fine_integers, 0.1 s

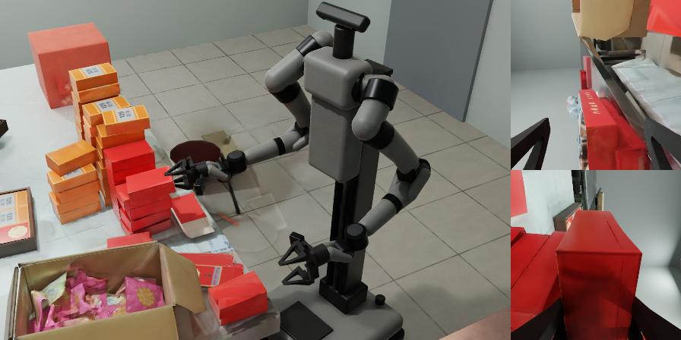R 453 -351 232, 91 -39 -10, 9 -4 99, 42. L 438 211 208, 95 -25 -17, -17 4 -99, 78. Base. Camera 1267 1068 1369, -53 -63 -56, -76 64 0
45343,-35091,23168,14600,9637,8690,4176,43762,21132,20782,-11883,15357,-12929,7820,0,0,0

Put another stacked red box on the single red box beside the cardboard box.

47474,-33744,23785,14883,9825,8494,0,43762,21131,20782,-11883,15353,-12938,7789,-2,-2,5
